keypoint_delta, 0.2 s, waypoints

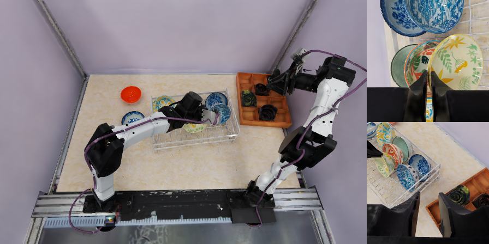R 357 587 530, -76 32 57, 61 2 79, 30. L 76 762 498, 56 65 51, 2 61 -79, 3. Camera 924, 2 86 51, 100 -2 0

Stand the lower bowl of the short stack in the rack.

R500500500497500497502500504 L500500500500497504500503496
